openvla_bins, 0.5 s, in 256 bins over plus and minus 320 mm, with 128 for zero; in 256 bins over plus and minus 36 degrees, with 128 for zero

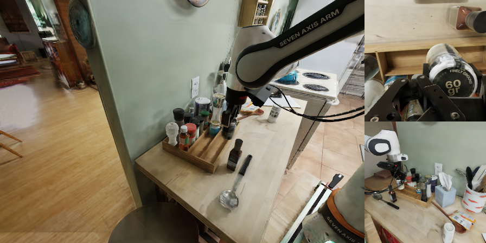R 190 18 624, -2 82 57, -61 45 -65, 55. Camera 533, 0 -82 -57

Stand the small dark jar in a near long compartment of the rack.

109 146 123 128 118 122 42
